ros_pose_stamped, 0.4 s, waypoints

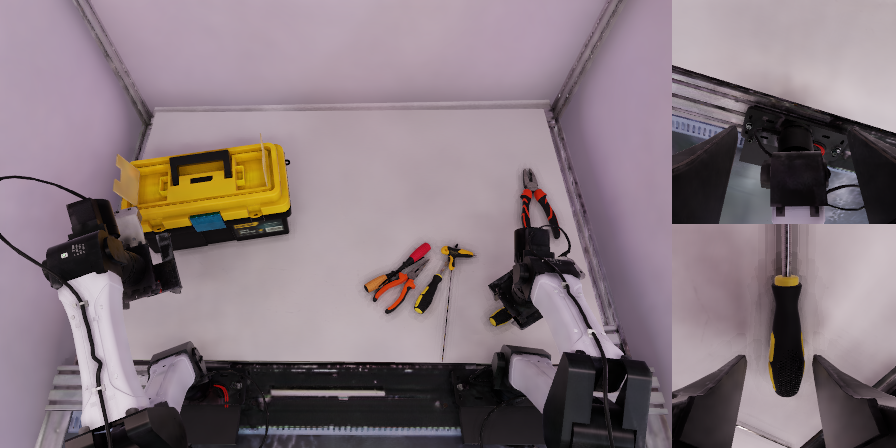R 159 -338 35, 18 -26 -95, -87 -49 -3, 55. L 131 360 196, 32 10 -94, 31 -95 0, 88. Camera -172 -7 975, 50 3 -87, 1 -100 -3
right_pose: {position: {x: 0.1590, y: -0.3385, z: 0.0353}, orientation: {x: 0.851, y: -0.500, z: 0.146, w: 0.066}}
right_gripper: {position: 0.0550}
left_pose: {position: {x: 0.1311, y: 0.3601, z: 0.1963}, orientation: {x: -0.973, y: -0.154, z: -0.168, w: 0.024}}
left_gripper: {position: 0.0878}

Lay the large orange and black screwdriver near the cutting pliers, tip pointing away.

right_pose: {position: {x: 0.1551, y: -0.3441, z: 0.0194}, orientation: {x: 0.846, y: -0.504, z: 0.148, w: 0.089}}
right_gripper: {position: 0.0546}
left_pose: {position: {x: 0.1311, y: 0.3601, z: 0.1964}, orientation: {x: -0.973, y: -0.154, z: -0.169, w: 0.024}}
left_gripper: {position: 0.0884}
